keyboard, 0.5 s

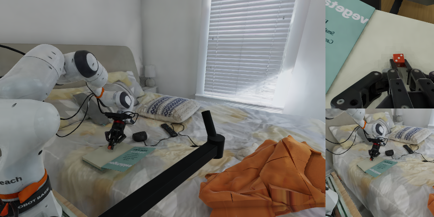R -292 523 860, -20 62 -76, -97 -2 24, 15. Camera 585, 0 32 95, 100 0 0

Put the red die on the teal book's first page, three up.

> f4 x15
